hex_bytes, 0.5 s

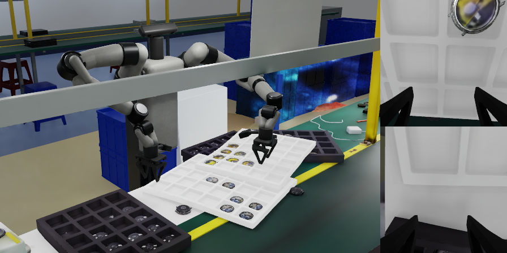R -145 742 1474, 0 100 1, 84 1 -54, 54. L 301 730 1620, 0 100 0, 50 0 86, 67. Base. Camera 833, 0 34 94, 100 0 0

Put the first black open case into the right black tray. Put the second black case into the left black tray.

80080080080080080068F8008008008008008003F693A828800
